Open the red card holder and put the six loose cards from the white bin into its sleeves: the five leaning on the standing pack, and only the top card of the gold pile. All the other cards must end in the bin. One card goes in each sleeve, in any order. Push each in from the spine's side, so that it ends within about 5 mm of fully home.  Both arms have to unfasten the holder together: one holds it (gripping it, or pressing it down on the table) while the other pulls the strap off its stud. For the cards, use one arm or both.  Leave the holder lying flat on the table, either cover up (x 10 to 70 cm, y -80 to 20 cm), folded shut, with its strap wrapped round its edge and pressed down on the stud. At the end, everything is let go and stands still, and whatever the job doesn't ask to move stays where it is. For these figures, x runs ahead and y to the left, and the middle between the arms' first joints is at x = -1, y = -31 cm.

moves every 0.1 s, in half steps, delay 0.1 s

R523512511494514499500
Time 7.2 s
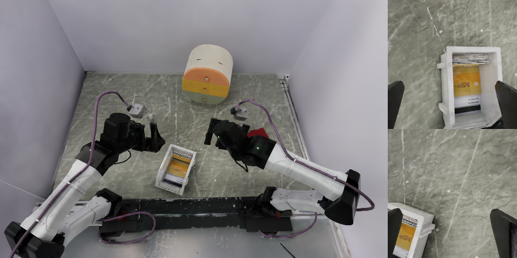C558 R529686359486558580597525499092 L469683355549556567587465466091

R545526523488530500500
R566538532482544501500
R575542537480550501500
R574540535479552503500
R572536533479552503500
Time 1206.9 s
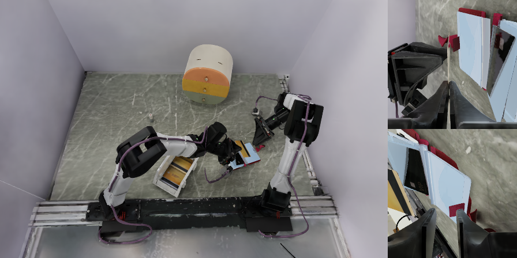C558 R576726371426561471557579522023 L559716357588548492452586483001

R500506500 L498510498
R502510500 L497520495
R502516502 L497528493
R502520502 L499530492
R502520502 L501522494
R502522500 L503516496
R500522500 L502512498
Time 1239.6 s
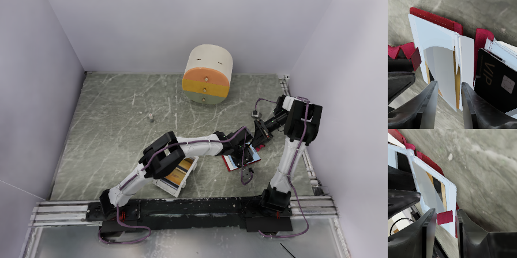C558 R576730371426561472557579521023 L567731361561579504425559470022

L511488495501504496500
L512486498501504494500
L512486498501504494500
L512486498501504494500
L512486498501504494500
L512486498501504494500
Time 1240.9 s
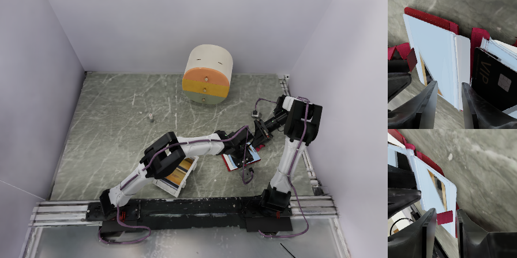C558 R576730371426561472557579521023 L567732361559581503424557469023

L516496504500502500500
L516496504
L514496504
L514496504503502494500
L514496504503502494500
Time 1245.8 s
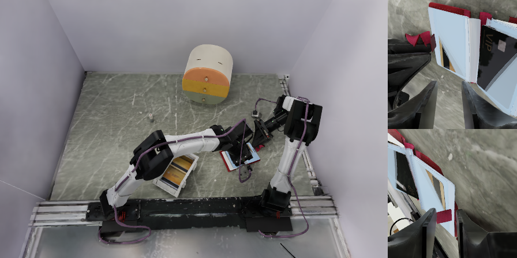C558 R576730371426561472557579521023 L562718357560580500423558472023

L479474505502494500500
L485472504
L489478505
L490494503
L490510503499496506500
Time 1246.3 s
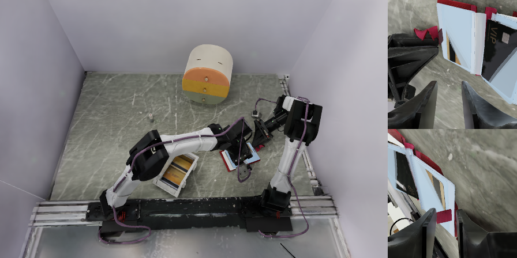C558 R576730371426561472557579521023 L561712356562578502425560472023

L492518501499498506500
L494516501
L498512500
L500510500
L502506500
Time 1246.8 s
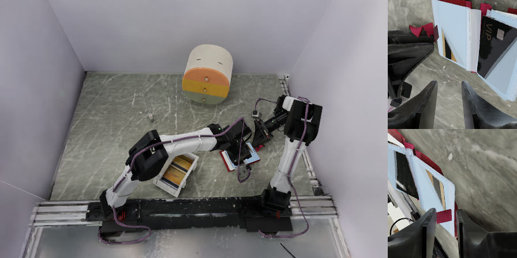C558 R576730371426561472557579521023 L560714357560580502424558471023

L502506500
L502506500
L502506500
L502506500
L502506500
L502506500
L502506500
L502506500
L502506500
L478508483506496503492
L455510463511492506492
L451506463511490506494
L453466459518488499492
L467432465526486488492
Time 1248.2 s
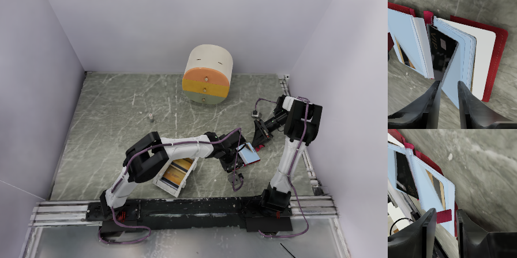C558 R576730371426561472557579521023 L550724350551586504419550470013

L471432478524486485495
L467450477522484487492
L467466479524482489492
L468494483520484491500
L481506489516488488500
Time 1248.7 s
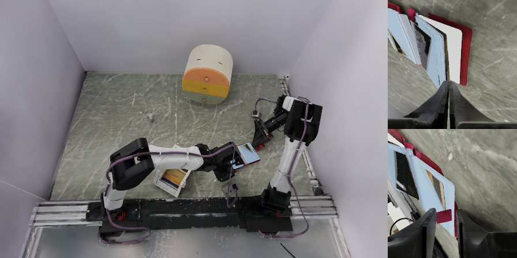C558 R576730371426561472557579521023 L540723342549586516420552471000

L504508503513492482500
L513506510511494479500
L516502512509494481500
L521496511507496483500
L517500510506496487500
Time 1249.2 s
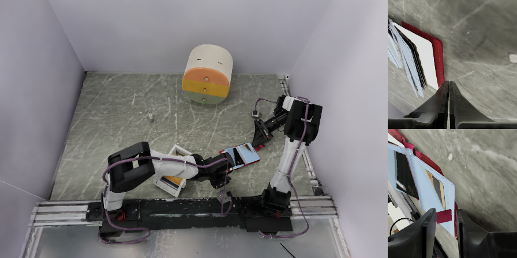C558 R576730371426561472557579521023 L540728341553582521423557472000

L511510508503496490500
L507518505503496494500
L505516505
L505514505
L503512505503498494500
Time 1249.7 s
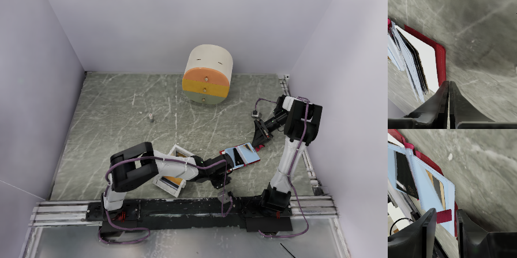C558 R576730371426561472557579521023 L541730342555581521424559472000

L503516505
L503514505
L506508503
L506500503
L504498503
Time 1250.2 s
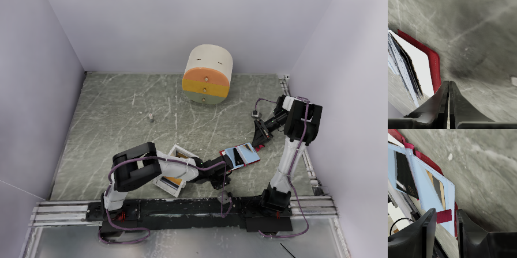C558 R576730371426561472557579521023 L541732342555580522425559472000

L502498502
L502500502
hold
L501498504
hold
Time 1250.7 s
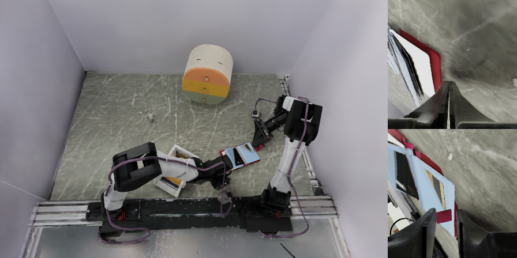C558 R576730371426561472557579521023 L542732342556579522426561472000

hold
hold
hold
R508492503 L501500510494500515514
R515484506 L503498521490500527508
R523464507503500494500 L506496531484500538513
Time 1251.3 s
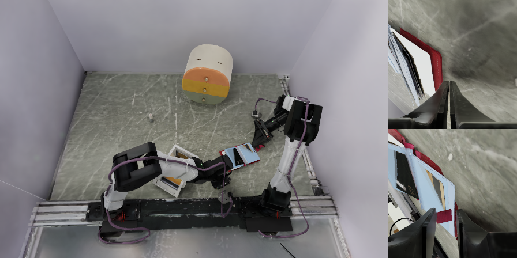C558 R577730371426561472557579521023 L542733342555581522425559472005

R529444508506498489500 L503492539482500544500
R526440502498510486500 L486504524484502538505
R523436497492522483500 L473518504486504530500
R513438494485536480500 L467526487489506523500
R505446491481546477500 L480522487491508517500
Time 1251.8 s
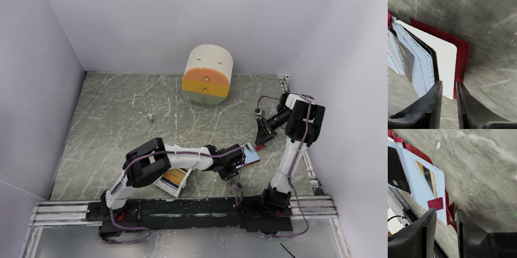C558 R582728373432570476566572522023 L544732349540590519417544465013

R500456486475552478507 L489512490495508509500
R498462488473554478507 L495506493495508507500
R499464492475556478507 L499498494495506503500
R501464494475558478500 L499498494495506503500
R501464494477558477500 L499498494495506503500
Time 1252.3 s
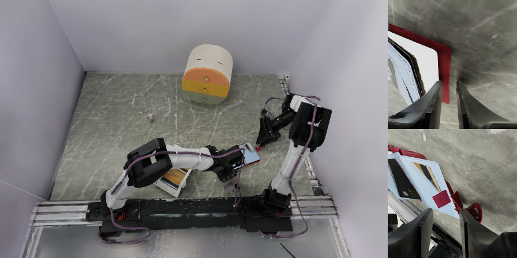C558 R582726371438577484578562495031 L543734348538591518416542465013

R501464496477558477500 L499498494495506503500
R501466494477558477505 L499498494495506503500
R501468494477558478505 L499498496495504503500
R501470492475560478506
R503472492475560478500
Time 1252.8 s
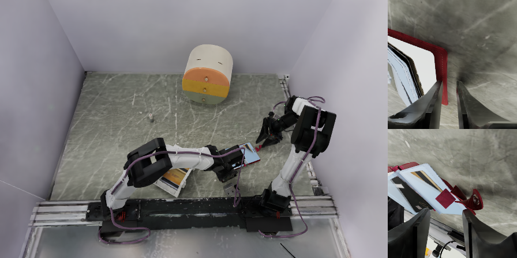C558 R583725370448585492582547466036 L542734347536592515414539467013

R503472492477560477500 L501500506
R503470490477558477500 L501500506
R503470490477558477505 L501498504
R501472490477558477505 L501498504
R502474488477558477506 L502498502
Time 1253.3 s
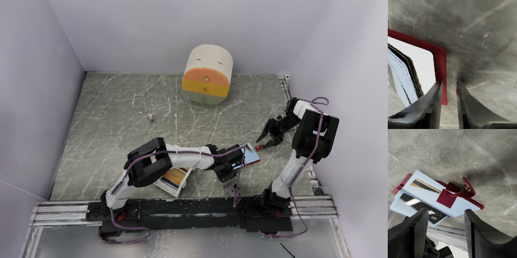C558 R584725370459591496575531441041 L542734347536592514414539467013

R500476486477558477500 L502498502
R500474488477558477500 L502498502
R498476488477558477500 L502498502
R498478486477556477505
R498480484477558477505
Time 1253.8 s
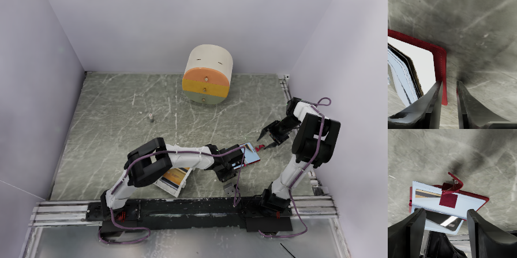C558 R585724370472596496557513419045 L542734347536592514414539467013

R493492481482546481500
R488506482486536486500
R482516481491524493500
R484518488495518495500
R485514492496512497500
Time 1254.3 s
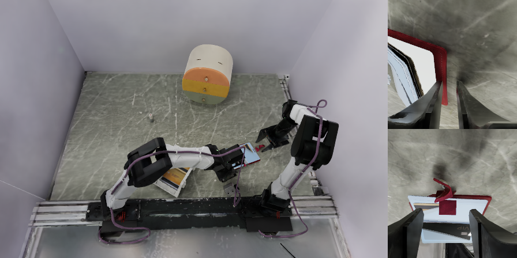C558 R583728367480598493540501408049 L542734347536592514414539467013

R489506494498510500500
R491504495498508500500
R491506491496508501500
R492504489494508501500
R492506489494506501500
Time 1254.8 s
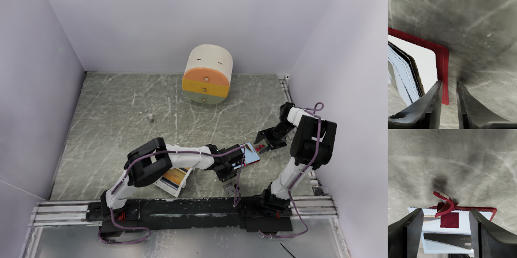C558 R583731368481598495539503408049 L543734348537592515414540467013

R492508489492506501500
R490510486492506503500
R490508484490506503500
R490502482490506503500
R491500480490506503500
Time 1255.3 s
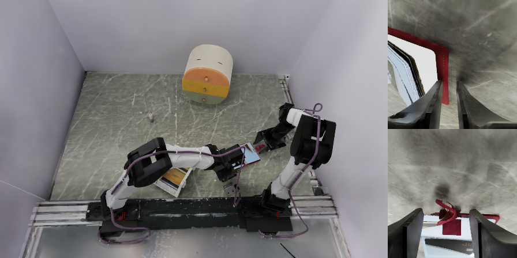C558 R583733369481598496538504408049 L543734348537592515414540467013

R491500480490506503500
R491500480490506503500
R491500480490506503500
R491500480490506503500
R491500480490506503500
R491500480490506503500
R491500480490506503500
R491500480490506503500
R491500480490506503500
R491500480490506503500
R491500480490506503500 L504502503
R491500480490506503500 L507504507
R491500480490506503500 L511504510
R491500480490506503500 L512504512
R491500480490506503500 L514504512
R491500480490506503500 L515504510
R491500480490506503500 L513504508
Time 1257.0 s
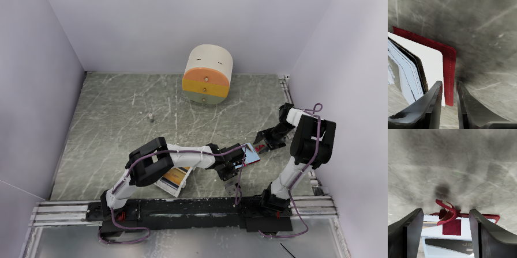C558 R583733369481598496538504408049 L544734349537592515415540466013

R491500480490506503500 L513504508
R491500480490506503500 L509504505
R491500480490506503500 L511504508
R491500480490506503500 L513504508
R491500480490504503500 L513504508
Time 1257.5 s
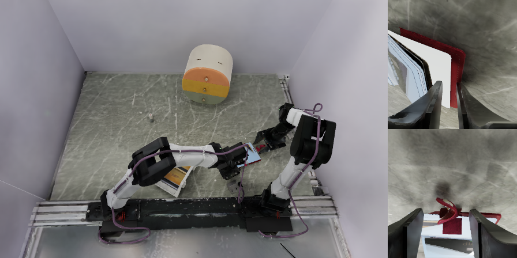C558 R583733369481598496537503407049 L547734350537592516415540466013

R492500483492504503500 L511504506
R492500485492502503500 L505504505
R492500485492502503500 L505504505
R492500485493500503500 L506504503
R492500485493500503500 L505504505
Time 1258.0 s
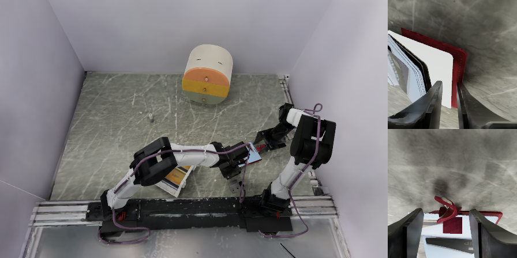C558 R583733369481598496536503407049 L547734350537592515415540466013

R492500485493500503500 L505504505
R492500485493500503500 L506504503
R492500485493500503500 L506504503
R492500485493500503500 L506504503
R492500485493500503500 L506504503
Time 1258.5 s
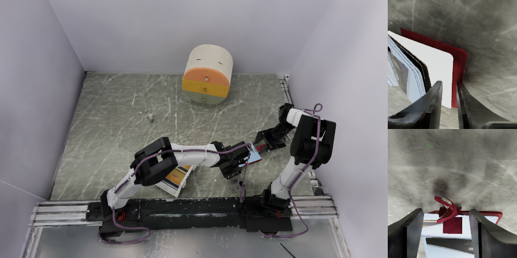C558 R583733369482598496536503407049 L547734350536592515414539466013

R492500485493500503500 L506504503
R492500485493500503500 L506504503
R492500485493500503500 L506504503
R492500485493500503500 L509504505
R492500485493500503500 L511502506
R492500485493498503500 L515500506
R492500485493498503500 L517498509
R492500485493498503500 L517492509
R492500485493498503500 L517484509503502494500
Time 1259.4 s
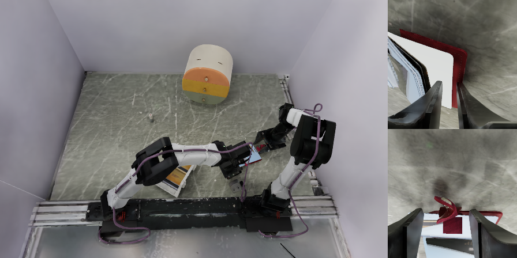C558 R583733369482598496536502407049 L547734350534593514413536466013

R492500485493498503500 L519476509503502492500
R492500485493498503500 L521468509503502492500
R492500485493498503500 L523460509503502492500
R492500485493500503500 L518456503501500494500
R492500485493498503500 L513458496
